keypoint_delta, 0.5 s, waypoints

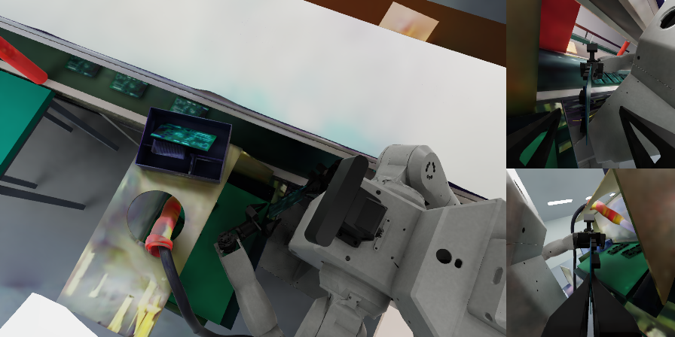R 206 1105 203, -84 -17 -51, -54 39 75, 2. L 73 1079 115, 82 19 54, 57 -39 -72, 89. Camera 1275, 0 96 27, 100 0 0

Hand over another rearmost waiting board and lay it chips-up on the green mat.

R500500500498502503502498497 L503501509479517522528486466
